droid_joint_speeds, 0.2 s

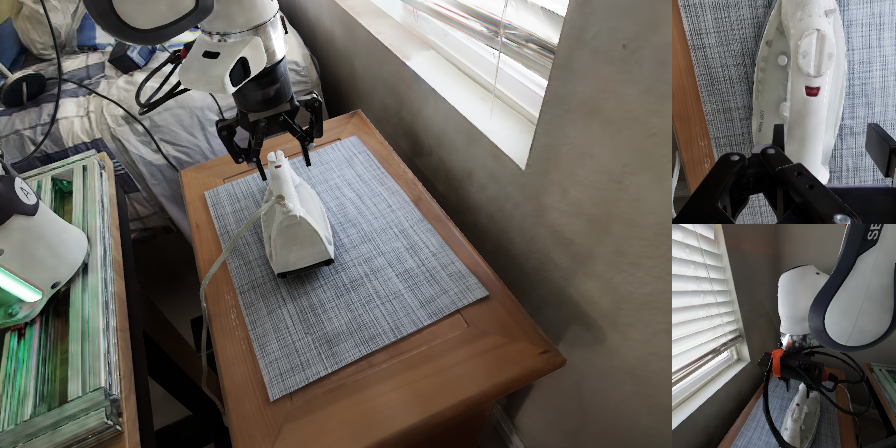R joints -4 6 3 -163 -2 170 97, 356 -7 150, 1 0 -100, 100 -9 1, 62. Camera 286 -488 538, 17 65 -74, 91 -40 -13

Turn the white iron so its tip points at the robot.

[0.05, -0.05, 0.00, -0.03, 0.01, -0.07, 0.21, 0.29]
